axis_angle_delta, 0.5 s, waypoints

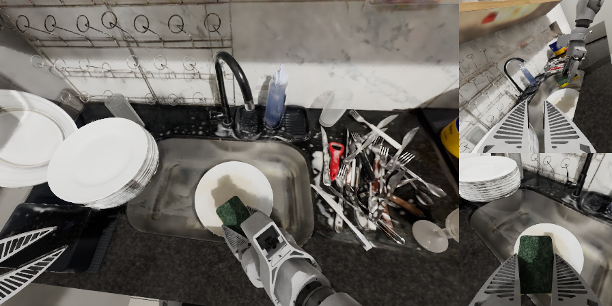R 491 -119 233, 51 44 -74, 65 -76 0, 65. L 402 190 386, 68 -69 -26, -69 -48 -54, 29. Camera 406 -132 717, 49 9 -87, 9 -99 -6

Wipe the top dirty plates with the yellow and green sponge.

right position: 4.5 0.6 -0.8; rotation: 0.00 0.01 -1.00 18.1; gripper: 6.0
left position: 3.4 -4.5 -5.3; rotation: 0.67 -0.55 -0.50 23.0; gripper: 3.0
